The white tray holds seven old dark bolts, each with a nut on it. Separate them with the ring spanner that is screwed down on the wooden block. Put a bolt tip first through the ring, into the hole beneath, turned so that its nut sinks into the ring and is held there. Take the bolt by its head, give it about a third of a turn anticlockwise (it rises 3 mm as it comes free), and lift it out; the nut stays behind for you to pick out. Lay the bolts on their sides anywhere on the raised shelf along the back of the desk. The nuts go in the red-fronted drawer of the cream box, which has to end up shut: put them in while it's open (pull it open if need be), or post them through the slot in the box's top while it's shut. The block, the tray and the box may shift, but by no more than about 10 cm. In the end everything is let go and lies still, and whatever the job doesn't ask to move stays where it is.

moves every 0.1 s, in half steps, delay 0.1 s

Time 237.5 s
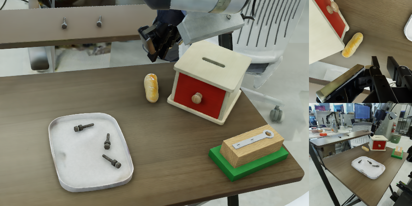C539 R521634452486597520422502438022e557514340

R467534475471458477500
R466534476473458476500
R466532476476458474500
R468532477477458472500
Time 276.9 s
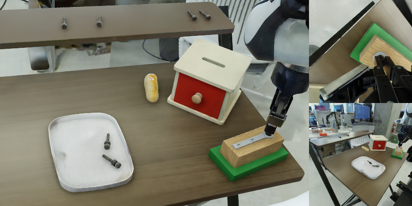C539 R586656430501600501464501407012e571517339

R500504500498488501490
hold
hold
hold
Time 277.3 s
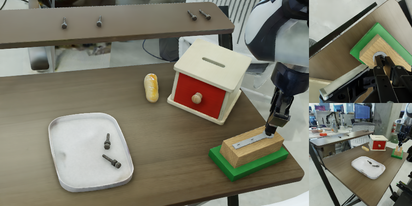C539 R586656430501600501472501404012e572517339

hold
R500504500
R501504502
R501504502
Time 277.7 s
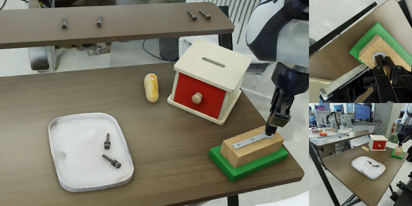C539 R586656430500600501472501404012e572517339

R501504502
R501504502
R501504502
hold
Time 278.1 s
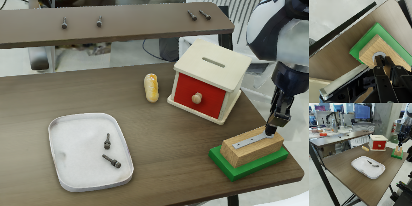C539 R586656430500600500472500404012e573518339

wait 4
R501496502
R501490502
R501484502
R501476502
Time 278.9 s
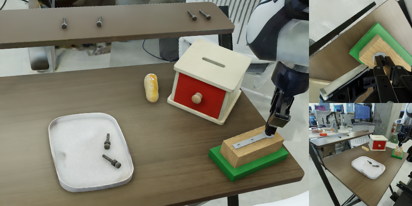C539 R586657430500600500472500404012e573518339

R501468502
R501460502
R500450500
R500444500
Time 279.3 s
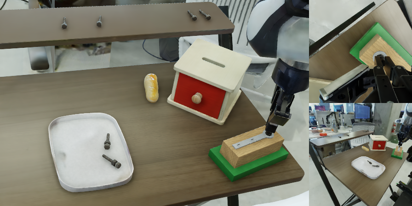C539 R586655430500600499472499404012e572517338

R500438500
R502434499
R502432499
R501430497
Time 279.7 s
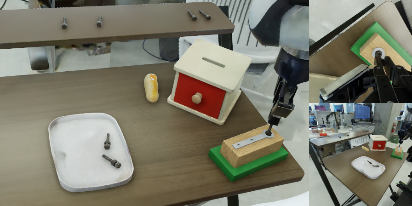C539 R586650431501600499473499404012e572515336

R500420496
R502410495
R486400520505508513490
R471396542508514523490
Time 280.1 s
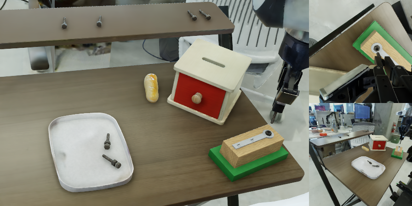C539 R585641431501600499471499404012e570512333

R460410564513518527490
R455430576514518529490
R455450578514518529490
R468470562510512522490
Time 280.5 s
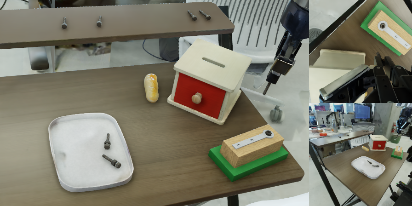C539 R578628441488599505461500408012e570511332

R467480567511514524490
R463482576512518525490
R459480583516522528490
R457478591518524529490
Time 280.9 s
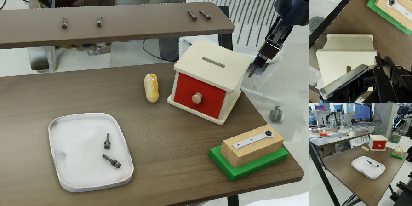C539 R573626448479597509456499410012e571513334

R456480596521526529490
R461482593520524528490
R462486595522526527490
R462488600525526527490
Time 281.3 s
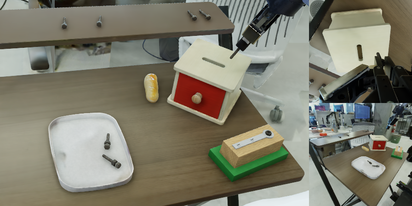C539 R565624459467593518446498416012e573517338

R467488592523526524490
R465490593524526523490
R465490596527528524490
R467490592526526522490
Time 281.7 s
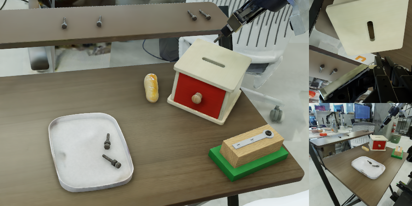C539 R558623471459586531437498422012e574522342

R467494592526526522490
R468496594526526522490
R471496592525524520490
R470500593527524519490
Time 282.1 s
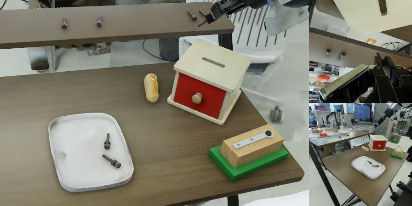C539 R550623482454577545429498430012e576527346

R470504597528524517490
R469508596529524516490
R468516598528524514490
R469524596527522512490
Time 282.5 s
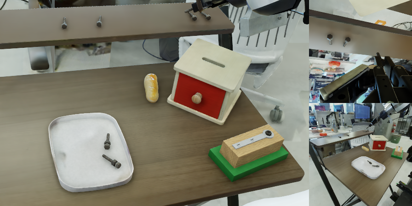C539 R543623494452566557422497438012e577536351

R475524583523520508490
R485532571522518506490
R494536559518516504490
R500532546516514500490
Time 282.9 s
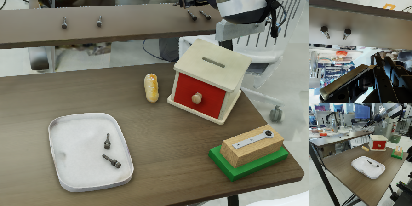C539 R537626504453557567417497444012e576547357

R509534532512510498490
R510532522510508497490
R513528515507506496490
R513526511506506494490
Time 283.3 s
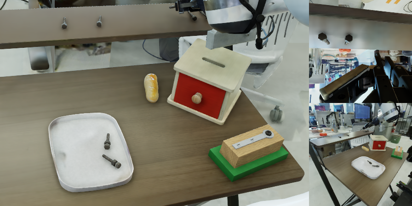C539 R536632508453553571415496447012e576555359

R512522509505504493490
R511520508505504493490
R510520506505504493490
R510522506505504493490
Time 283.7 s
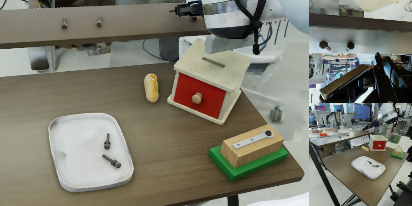C539 R536634508454553571415496447012e576558360

R509520504504504491490
R509516504504504491490
R509510504504504491490
R509506504504502491490
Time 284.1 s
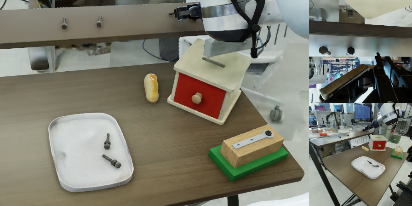C539 R536636508454553571415496448012e576560360

R509506504504502491490
R509506504504502491490
R506508503503502494490
R504506500
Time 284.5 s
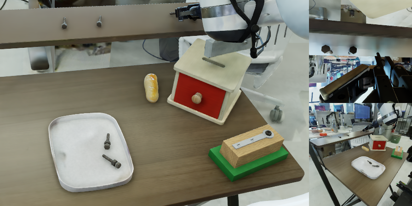C539 R537636509455552572415499448012e576560360

R504506500
R503506498
R503506498
R503506498
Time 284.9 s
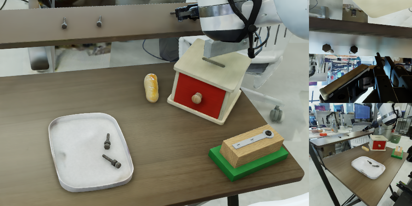C539 R537636509456552573414500448012e575560361

R503506498
R503506498
R503506498
R501506497
R501506497
R501506497497500499514
R501504497497500499511
R501504497497500499511
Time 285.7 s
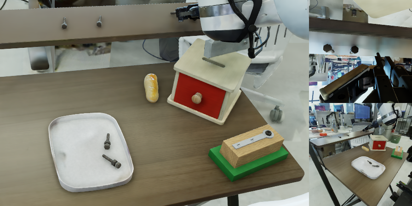C539 R538637509457553573414501449021e575560361

R496494500
R493466499
R495448496
R505434484498502501500
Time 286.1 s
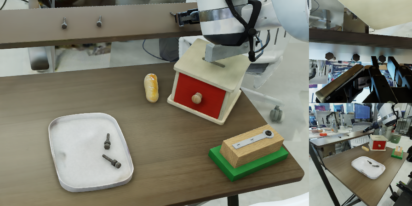C539 R538638509457554573414501449024e575560361

R511426471495504498500
R525436442485506494500
R540450416479508491500
R539468418481508490500
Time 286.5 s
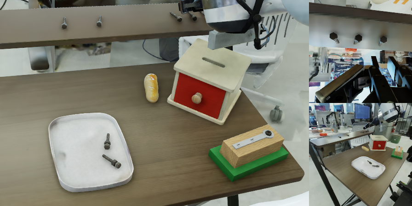C539 R540630508459555573413500451024e574553359

R544480404477510488500
R547488396474510487500
R542494400475510489500
R542494396473512488500
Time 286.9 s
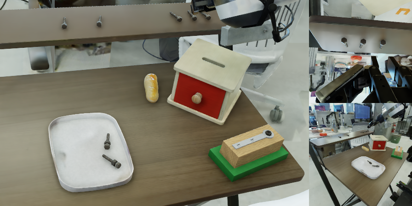C539 R548627498467564569410500457024e573539354

R540494392470512487500
R535496391468512488500
R533496387466512489500
R534498385465512490500
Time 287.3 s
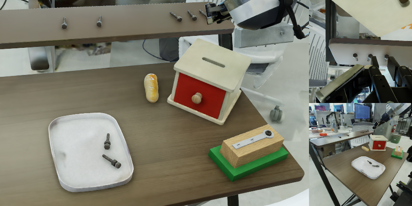C539 R556628487476574563407501464024e568528349

R534504382464512488500
R535510379462512489500
R534516377462512489500
R530518382463512491500
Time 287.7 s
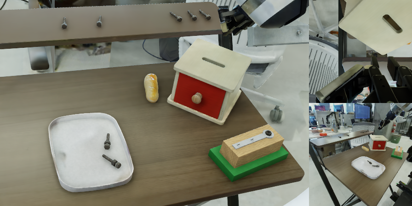C539 R564628476484583554404501471024e561520344

R529522385461512492500
R529526385461512492500
R527528389462512494500
R527532389463512496500
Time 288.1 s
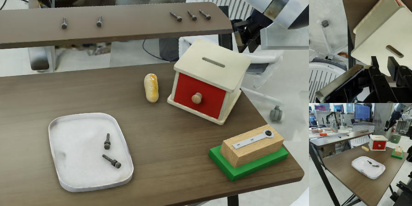C539 R573631462493592538402501480024e556514340

R527534389463512496500
R528538390463512496500
R514528414472506495500
R513532417473506497500
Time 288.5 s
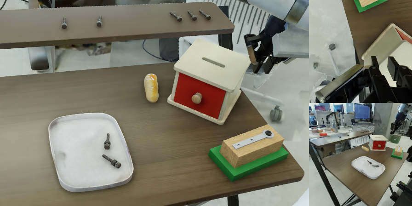C539 R579635451497597526401500487024e555512338

R514538414471508498500
R514542412469508499500
R516552415471508498500
R512556424473506497500
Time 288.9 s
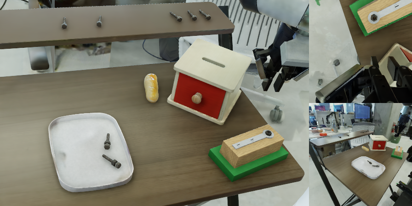C539 R585640441499599513400499494024e556512338

R508558436476504498500
R499560453478502498500
R493556467483500498500
R489552476485498497500
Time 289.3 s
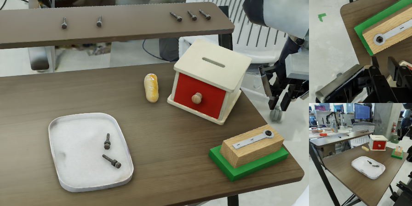C539 R587646435499600506400499498024e556513339

R490544483487498498500
R489536488489498497500
R491532492492496498500
R490530494492496498500
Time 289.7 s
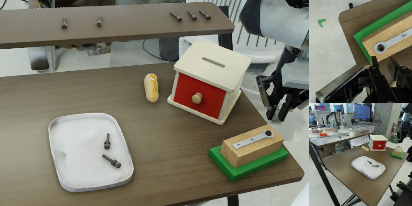C539 R587650433499600503400499499024e556515341

R490532494493496499500
R490534494495496498500
R490530494495496498500
R490526494495496498500
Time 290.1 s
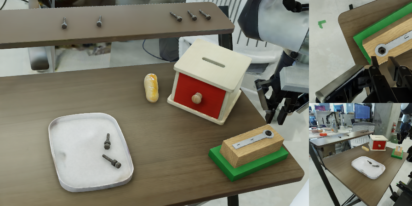C539 R587653432499600502400499499024e556517342

R489520497496496497500
R490516499
R490516499
R489516497
